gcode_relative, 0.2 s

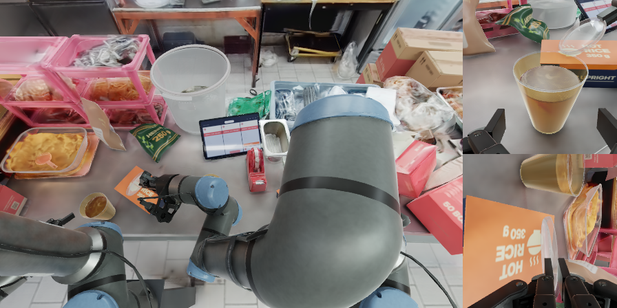R 347 300 118, 29 82 -50, 18 47 87, 8. L 240 488 73, 80 -47 -37, -50 -86 1, 88. Camera 74 6 744, 52 1 -85, -1 -100 -2

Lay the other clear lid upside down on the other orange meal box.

T1 G91 G1 X-1.4 Y-4.3 Z-4.3 A0.0 B0.0 C0.0 S0.2
T2 G91 G1 X0.1 Y0.4 Z0.5
